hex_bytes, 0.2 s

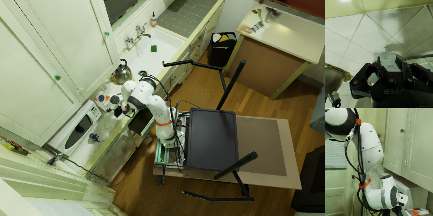R -462 1569 813, -30 92 25, -64 0 -77, 54. Camera 1644, 0 89 46, 100 0 0

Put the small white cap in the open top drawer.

80B80E8AB7F57FF7EE758
